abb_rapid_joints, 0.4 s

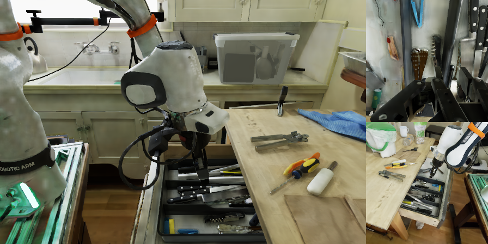R joints 3 6 -15 -155 21 173 -21, 442 -127 -10, 22 -3 -97, 22 97 2, 30. Camera 266 -548 382, 24 86 -45, 96 -26 1
MoveAbsJ [2.9,6.0,-15.4,-154.9,21.4,173.5,-20.8], vmax, fine, tool0;
g_MoveTo 29.7;

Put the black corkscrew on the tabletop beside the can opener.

MoveAbsJ [-15.9,25.9,6.1,-146.4,35.3,185.3,-33.8], vmax, fine, tool0;
